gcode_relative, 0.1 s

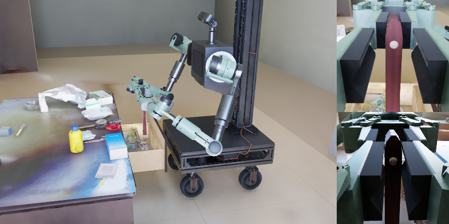R 471 96 681, 0 100 0, 100 0 0, 11. L 470 133 679, 1 -100 -1, -100 -1 0, 26. Base. Head 0 52. Camera 733 1929 1241, -20 -92 -34, -98 22 0

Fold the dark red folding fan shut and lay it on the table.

T1 G91 G1 X0.0 Y0.0 Z0.0 A0.0 B0.0 C0.0 S0.0
T2 G91 G1 X0.0 Y0.0 Z0.0 A0.0 B0.0 C0.0 S23.8
